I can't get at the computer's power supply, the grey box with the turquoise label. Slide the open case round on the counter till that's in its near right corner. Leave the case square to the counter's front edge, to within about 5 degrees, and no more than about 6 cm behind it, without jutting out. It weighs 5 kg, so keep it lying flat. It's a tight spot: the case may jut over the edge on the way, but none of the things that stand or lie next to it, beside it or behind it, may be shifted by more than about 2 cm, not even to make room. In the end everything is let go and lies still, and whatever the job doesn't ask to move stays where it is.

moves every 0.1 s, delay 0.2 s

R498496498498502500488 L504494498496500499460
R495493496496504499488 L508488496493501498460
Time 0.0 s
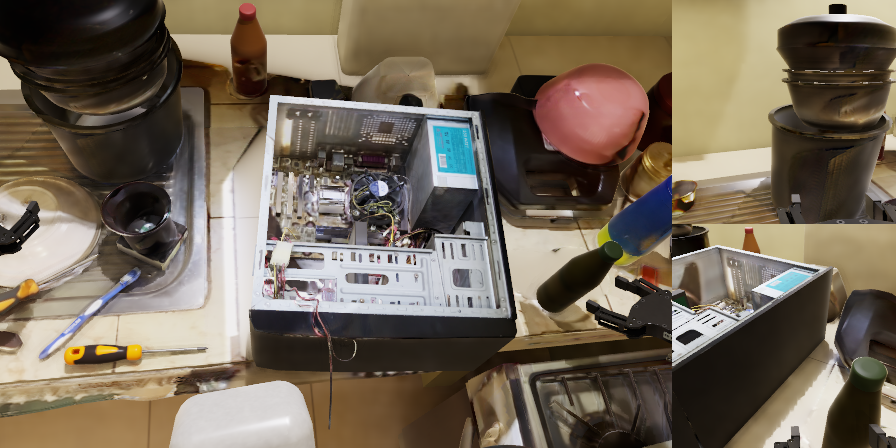C561 R616676322452558565580499560062e615652244 L405674342513524596599498487062e413692232

R488484494492507497493 L522475487486503498460
R482477492487511497500 L534469477478503495471
R473472497487511495500e503469484 L546468468477505500483
R468472503487511495500e504459490 L551472461476505500500
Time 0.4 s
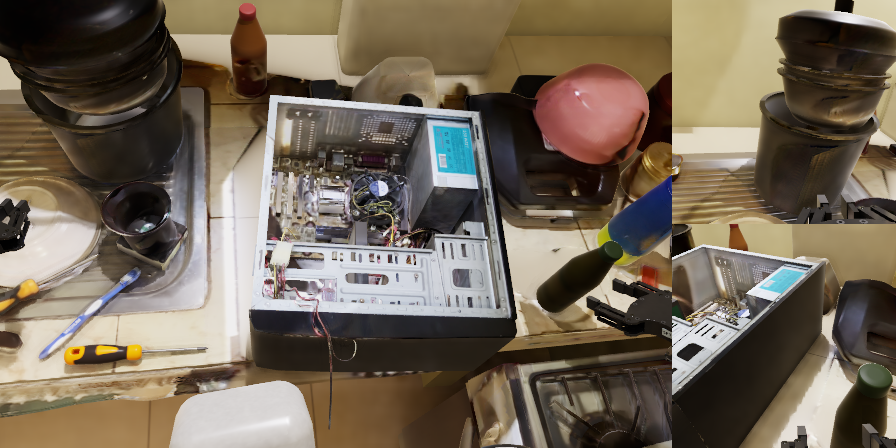C561 R611670319460567562587506549051e616648241 L414667336519543588597480488002e398677240

R465477511486511495500 L554479457477505500500
R465482518485511494500 L554483457478505499500
R465487526486510494500 L556489456477505497500
R466491532486510494500 L558491458478504495500
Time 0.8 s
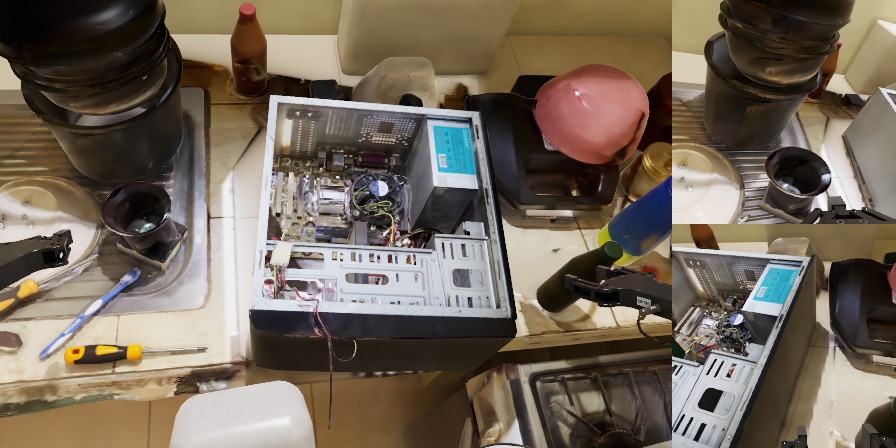C561 R597661323475581553595511529051e616630243 L439660319529570565594467493000e383643255

R469496536487510494500 L561495459478504494500
R471499534488507495500 L562499460478504494500
R484495524494505496500 L537497478489503496500
R493486518497507496500 L539503480491503496500
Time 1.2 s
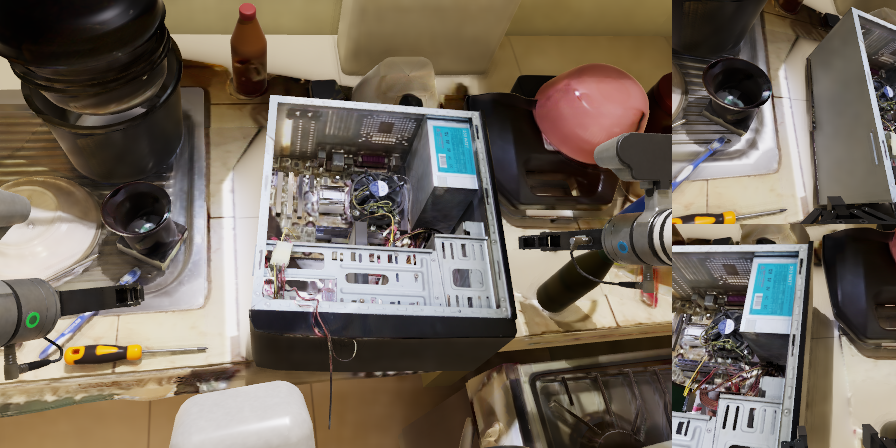C561 R583663335486593535599510512051e606603255 L464661301539585535590457504000e387620264

R491500521495506497500 L527508485492501498500
R492508535491512495500 L541507477491504496500
R494521531486513496500 L547519477490501497500
R496525527485512495500 L552524478494504497500
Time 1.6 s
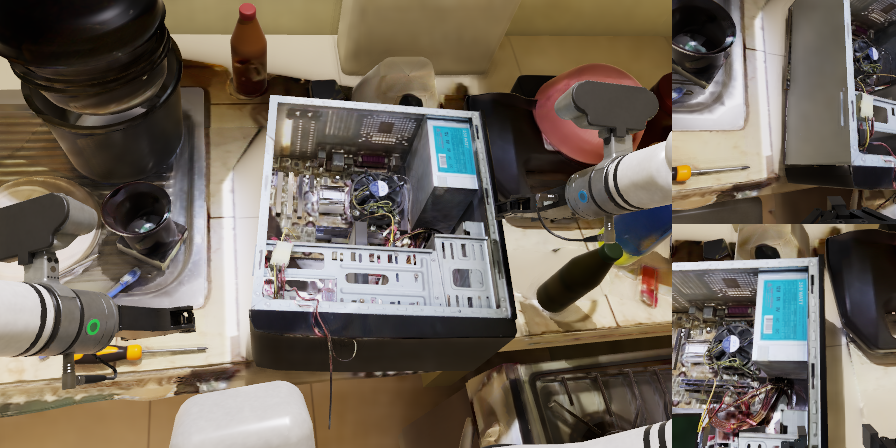C561 R578659344491594533600508505051e585582263 L476662296544586525588453508000e393615271

R499519517489508496500 L535520487498504499500
R498513511494504498500 L522514493500503500500
R501507504497502499500 L510507498
R500503501 L504502498
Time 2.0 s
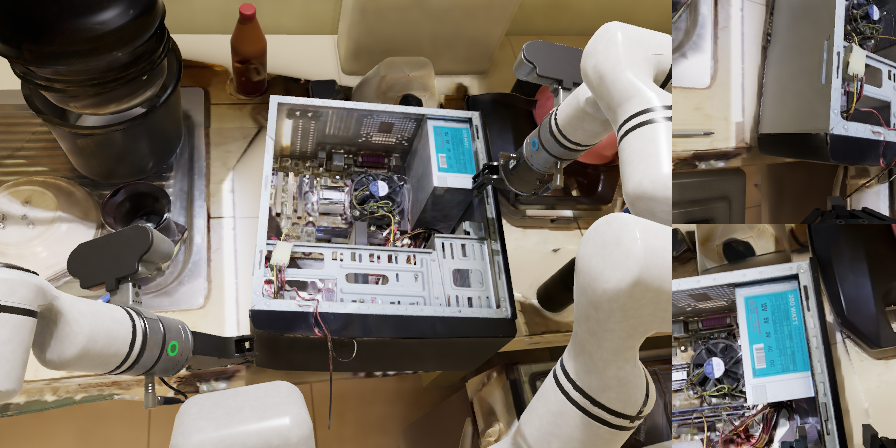C561 R575666354499598518599503489051e567584285 L493672290546587518587452511000e402613281

hold
hold
hold
R500508499498500500500 L503505500
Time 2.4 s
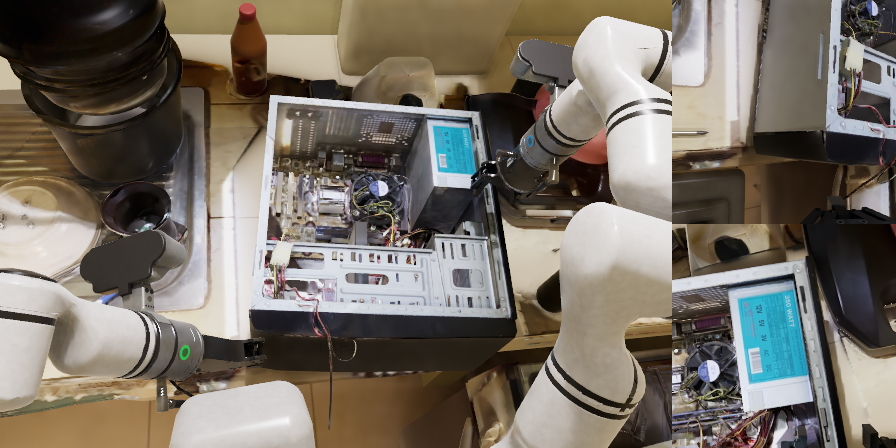C561 R575667355500598517599502489051e566586288 L493672290547587517587451510000e404614283

R501516499496500500500 L506510502
R502522499494501500488 L509514502
R501525498493501500488 L511515503
R501522498495500500482 L510513504
R501516499496500500487 L508511505
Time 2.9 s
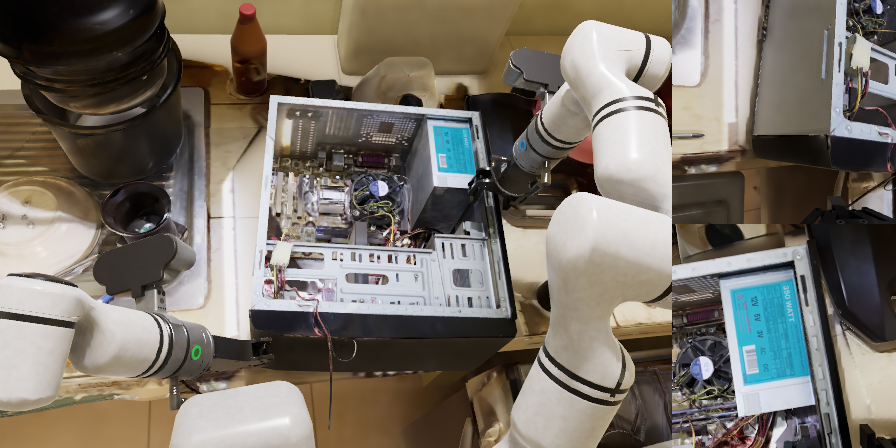C561 R575675355500599511599501488041e565589292 L496677292546587518587452511000e406615285

R500509490498500500493 L505506507
R500505479 L503502508
R499499482 L499501505500501499500
R497497490500502500500 L496501501
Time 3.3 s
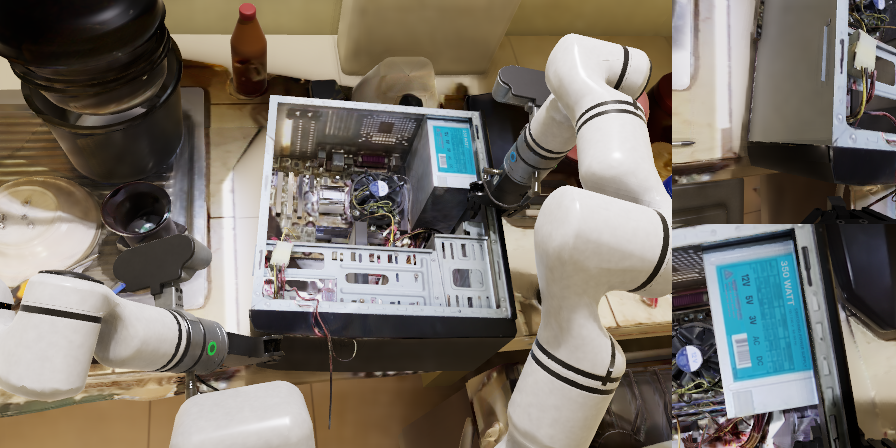C561 R576680350500600506599500488029e565590293 L499680295547587517587451509000e407618287

R497499485499503500500 L493501498500502501500
R496501477498504500500 L490500496501503501500
R496501469496505501500 L487500496502503501500
R497501467496505501500 L485501496502504502500
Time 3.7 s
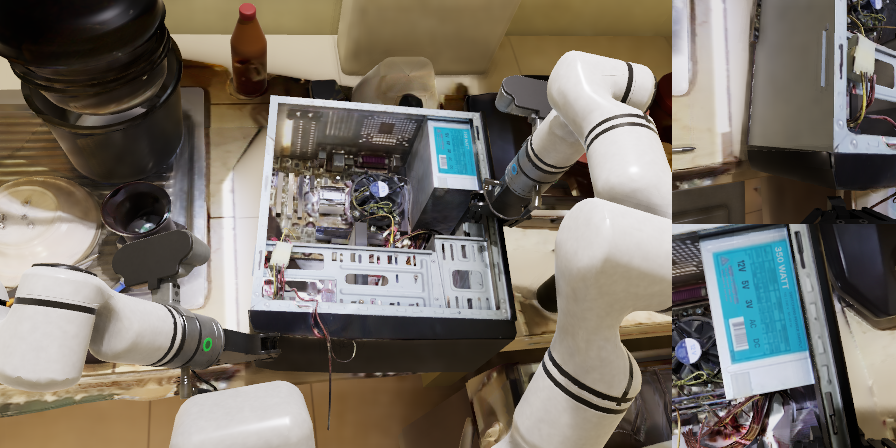C561 R575679347501600509599501484029e566585288 L497680294547586517587451506000e406619286

R499501469497506501500 L486502497502505503500
R500500470497507501500 L488502499502506503500
R501500469497507501500 L490501501502507503500
R502501469497507500500 L491500503502506502500
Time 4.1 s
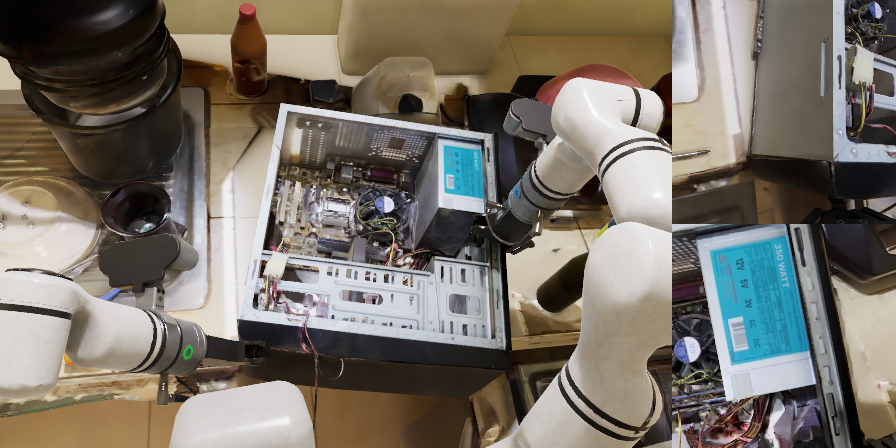C561 R575679336501600506596501473029e568581280 L492680292546587516589454495000e402620284

R501501471496508501500 L492500507503506502500
R500501472496508501500 L494500510503507503500
R500501473496508501500 L495499513504507503500
R499501473496508501500 L496499514504507503500
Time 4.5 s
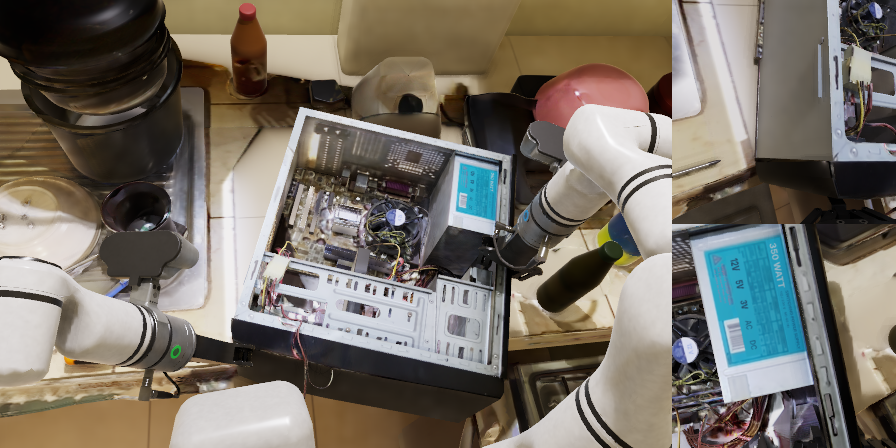C561 R577679326501600504592501461029e571578273 L489681293544589513589459483000e401622284

R497501476497508502500 L497498516505507504500
R495501477497508502500 L498498517506507505500
R493501479496508502500 L498498517506507504500
R492501480496507502500 L499497517506508504500
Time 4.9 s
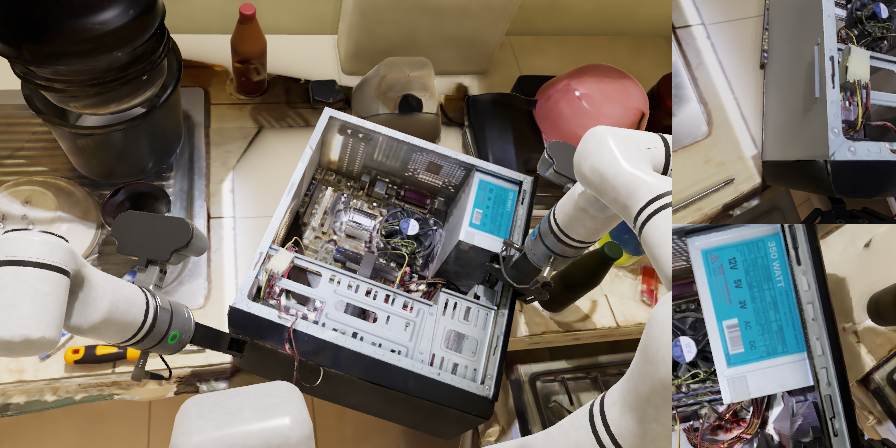C561 R578679319500600501586500449029e572577268 L486681297539591513589466470000e403622285

R491501481497507502500 L498497518506508504500
R489501480497507502500 L499497519506507504500
R487501482497508502500 L498498519506507503500
R486500483497508502500 L499497520507508502500
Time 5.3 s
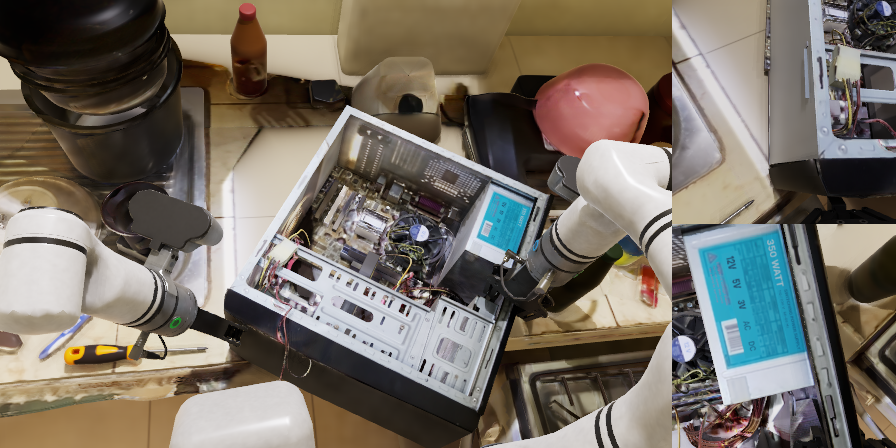C561 R577679314500600499580500440029e573576265 L484681302534593514587475458000e406622287

R485500484498508502500 L498497520507508501500
R483501484498508503500 L498498521507508501500
R482501486498508503500 L498498521506507501500
R481500487498508503500 L498498520506507501500
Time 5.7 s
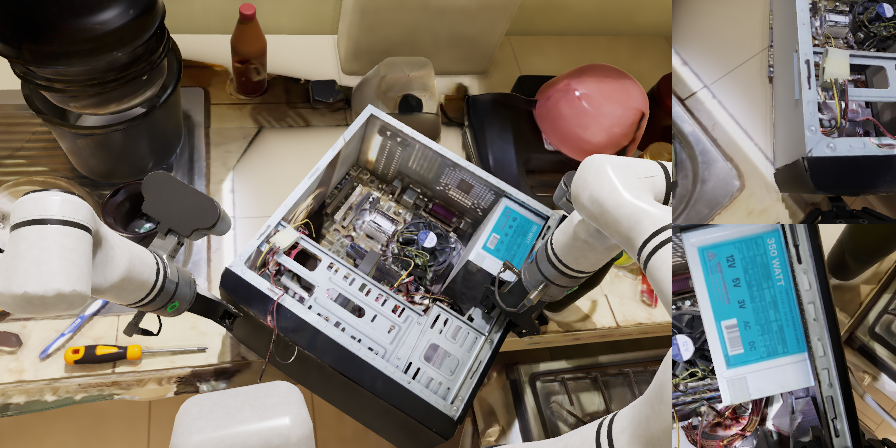C561 R574679308500600498571499429029e571575261 L482681310531593519580485442000e407622288

R481500488499507503500 L498498520506507501500
R481500489499507502500 L498499520506508502500
R482500490499508502500 L499499521507508502500
R482500491499508503500 L499498520507507502500
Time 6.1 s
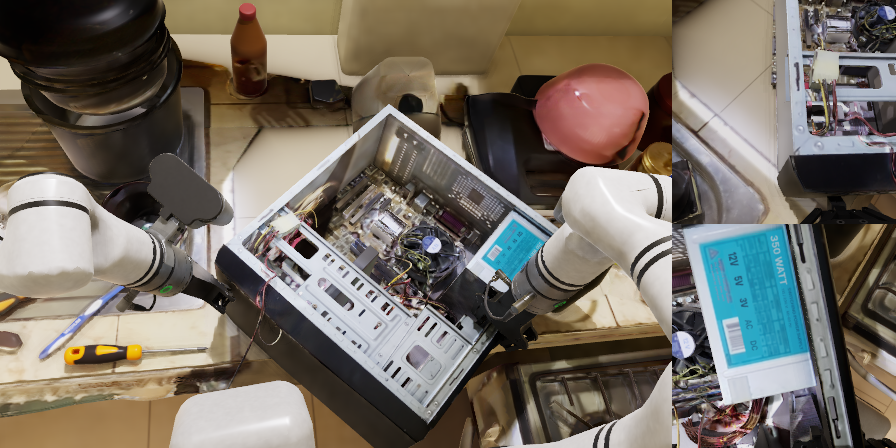C561 R570679304498600497563499422030e569574258 L480681316530593523574493433000e407624288

R482500493499508503500 L500498520506507501500
R482500494499508502500 L501499521506508502500
R481500496499508502500 L502499522506508502500
R482500496499507502500 L503498521507508502500
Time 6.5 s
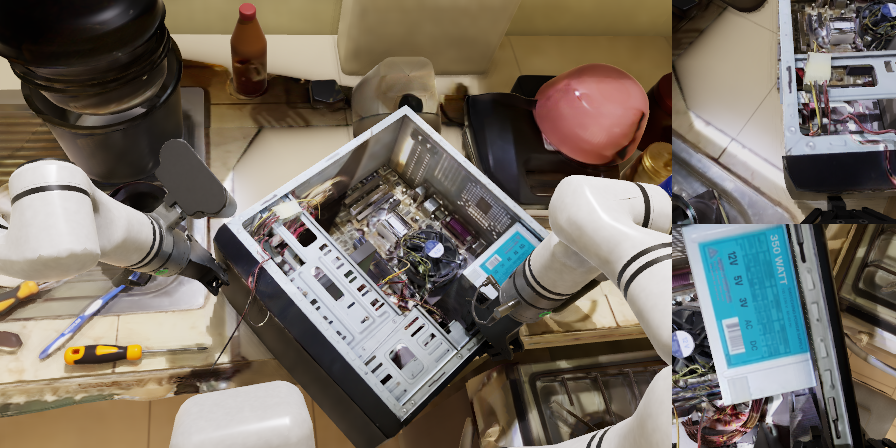C561 R565679301497600497551499414030e565573257 L477681325528592528564504423000e407625289

R482500498499507503500 L504497522507508501500
R481500499500508503500 L505497523506508501500
R481500501500508502500 L505498525506508502500
R481500502500508502500e485499503 L506498525506509502500
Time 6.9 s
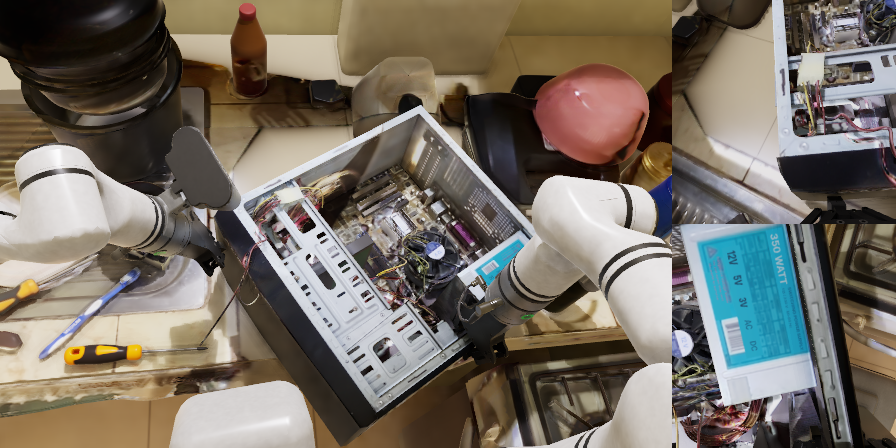C561 R560679301496600496541498409030e561572256 L476681334526591533553515416000e408626290

R482500504500508503500 L507497524507508501500
R482500505500508502500 L507497524507508501500
R483500507500507502500 L506498525507508501500
R482500508500507502500 L506498526508507501500
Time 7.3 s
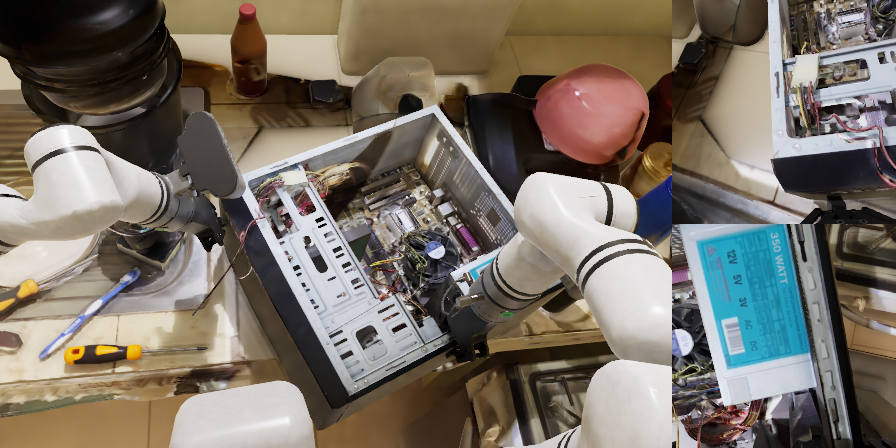C561 R555679302495600496530498405030e556572258 L475681344526589538540526412000e410627291

R483500510500508502500 L507498526508508501500
R483499511500507502500 L506499526507508501500
R482499513501507502500 L506499527507507502500
R482499515501507502500 L506499527507506502500
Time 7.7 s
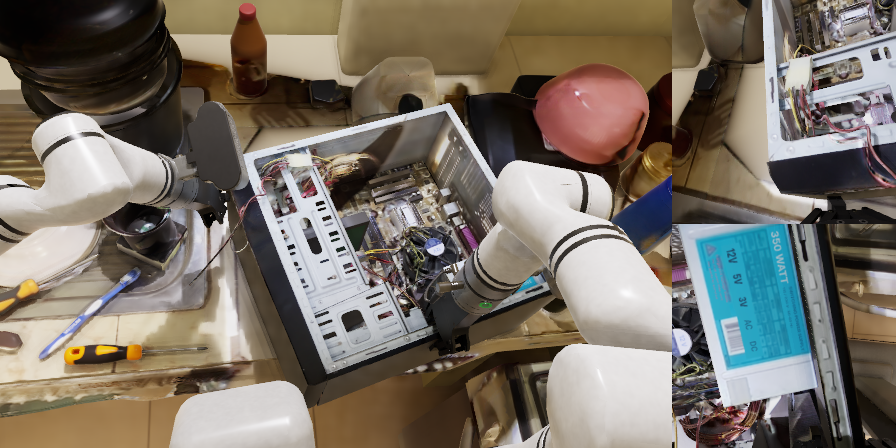C561 R550679304494600496520497402030e551573260 L476680355526585545529537412000e412629292

R482499517501507502500 L507498527507506502500
R483499518501507502500 L507498528507507502500
R484499519502507502500 L507499527506506502500
R484499519502507502500 L507499527505505502500
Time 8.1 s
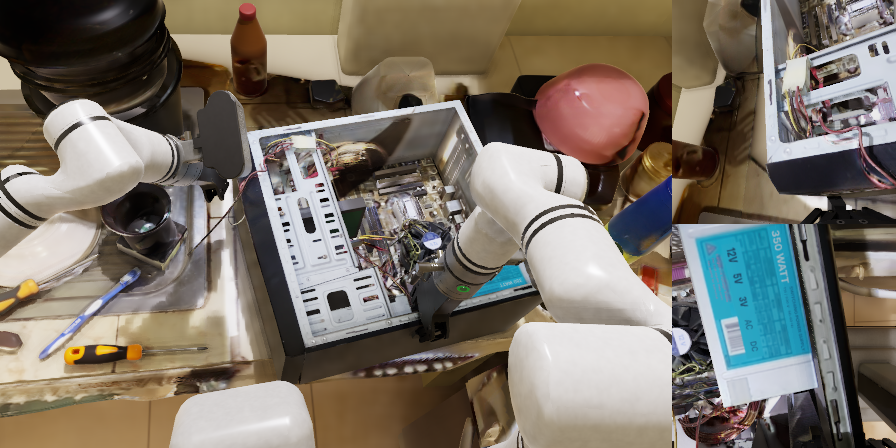C561 R545679309492600496510497401030e547574264 L476680367526582551517548414000e415630294

R484499519501506502500 L507499525504505502500
R484499519501506502500 L508499524503504501500
R488499515502504502500 L507499517502503501500
R490499512502502502500 L507499511
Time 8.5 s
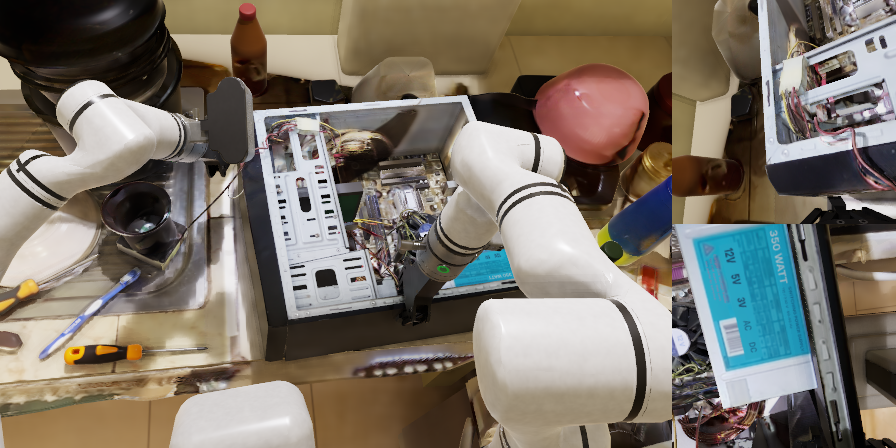C561 R540679313491600496502496400030e544575268 L476680376526580554510553416000e419631296

R498499503502501501522 L502499504
R503499496502501501522 L497499501
R503499494501500501513 L497499499
R502500498 L497500500
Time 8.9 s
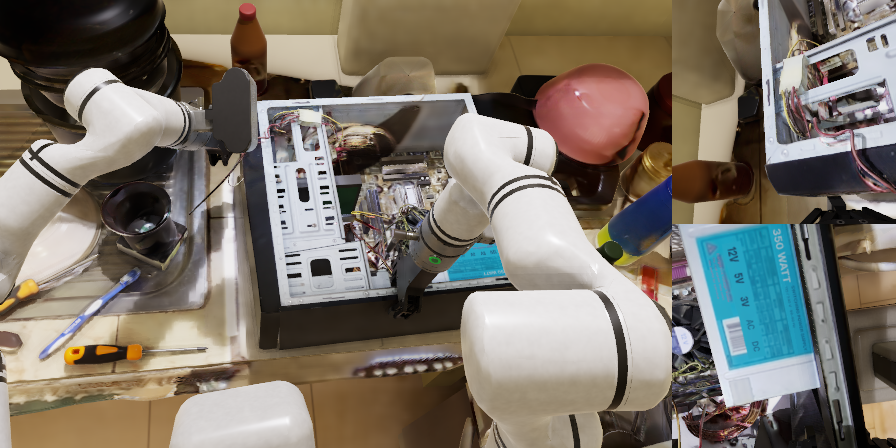C561 R539679316490599498499498400044e542576269 L476680380526580554508554416000e423630297

hold
hold
hold
hold
